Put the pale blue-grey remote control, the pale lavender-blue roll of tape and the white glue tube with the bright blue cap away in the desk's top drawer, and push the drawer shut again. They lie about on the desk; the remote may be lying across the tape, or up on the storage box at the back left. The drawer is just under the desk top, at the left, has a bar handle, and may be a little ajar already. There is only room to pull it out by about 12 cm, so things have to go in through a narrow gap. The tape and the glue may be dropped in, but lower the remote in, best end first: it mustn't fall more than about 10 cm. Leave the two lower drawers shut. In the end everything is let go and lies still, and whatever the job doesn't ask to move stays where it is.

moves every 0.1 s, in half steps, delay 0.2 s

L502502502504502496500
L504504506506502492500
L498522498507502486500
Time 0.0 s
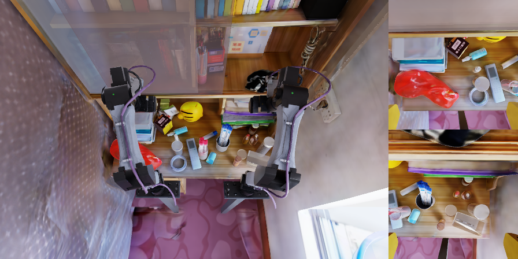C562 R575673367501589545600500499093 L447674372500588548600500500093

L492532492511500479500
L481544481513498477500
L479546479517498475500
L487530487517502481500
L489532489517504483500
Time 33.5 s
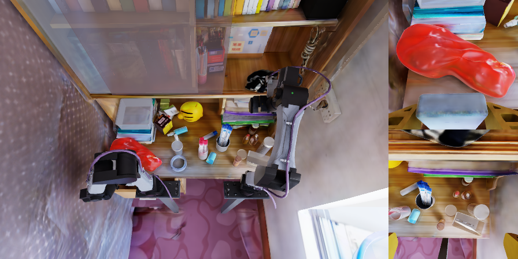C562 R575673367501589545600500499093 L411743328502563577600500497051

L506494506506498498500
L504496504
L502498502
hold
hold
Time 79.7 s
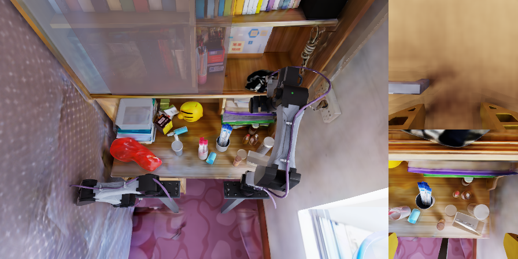C562 R575673367501589545600500499093 L411821336503545589400507500045

L475482513507504514500
L475482513507504514500
L475482513507504514500
L475482513507504514500
L474480501507504514500
L473480487507504514500
L474474467507502512500
L471468447505502512500
L468448428503500514500
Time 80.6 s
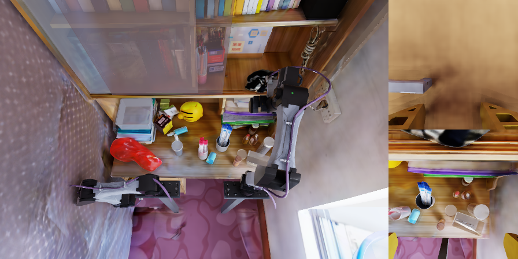C562 R575673367501589545600500499093 L411821335504544590400507501045

L470430417501506514500
L476402421497510514500
L482384429497512512500
L496410456496514508500
L507446480496512504500
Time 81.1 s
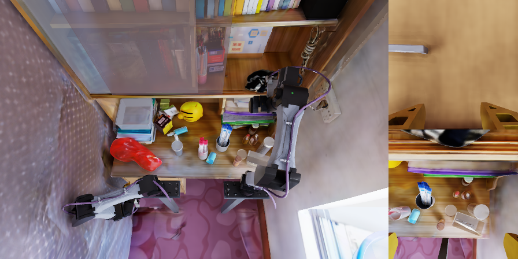C562 R575673367501589545600500499093 L407810322498541591400505496045

L514480495496512502500
L514490497496508500500
L504492494496508502500
L500494492496506504500
L496494494496506504500
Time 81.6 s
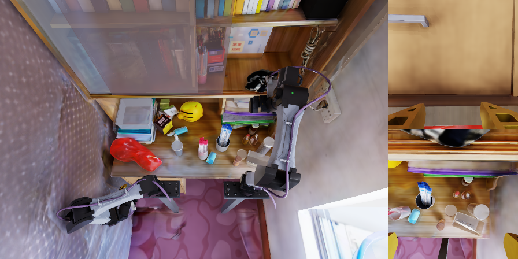C562 R575673367501589545600500499093 L407802319500540591400504499045

L492496494496504504500
L492496494
L494498496
hold
hold
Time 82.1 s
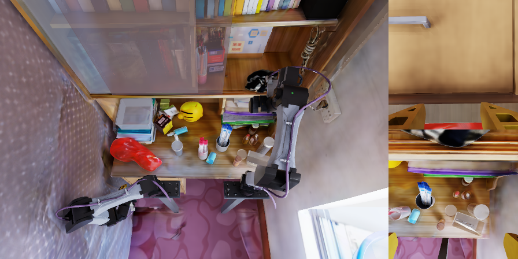C562 R575673367501589545600500499093 L407801318502542591400502502045

hold
hold
hold
hold
hold
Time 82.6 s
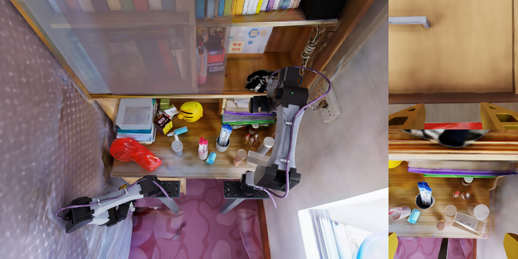C562 R575673367501589545600500499093 L407801318503542591400502502045

hold
hold
hold
hold
hold
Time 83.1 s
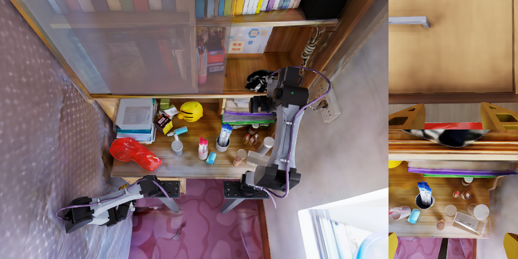C562 R575673367501589545600500499093 L407801318503542591400502502045

hold
hold
hold
hold
hold
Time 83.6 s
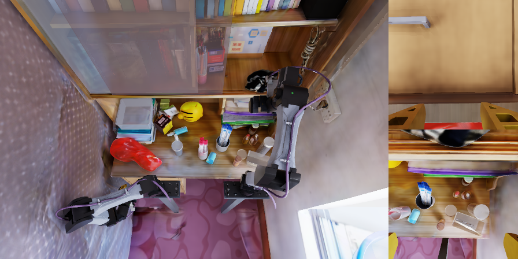C562 R575673367501589545600500499093 L407801318503542591400502502045

done
